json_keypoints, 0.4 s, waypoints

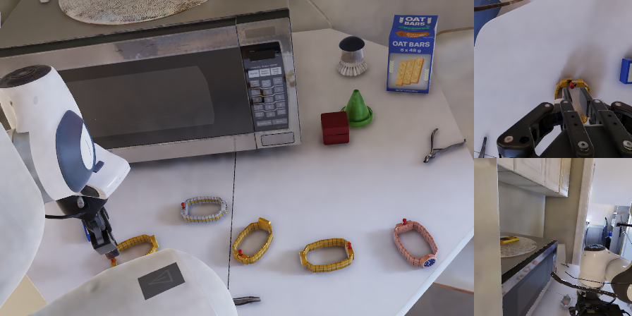R 373 220 47, 0 0 -100, 85 53 0, 18. Camera -101 -184 691, 71 23 -66, 17 -97 -15
{"arm": {"points": [373.2, 220.0, 167.0, 356.5, 209.5, 47.1, 389.0, 230.0, 47.0]}}

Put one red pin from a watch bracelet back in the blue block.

{"arm": {"points": [371.3, 219.9, 154.9, 355.1, 209.7, 34.9, 387.3, 230.3, 34.9]}}
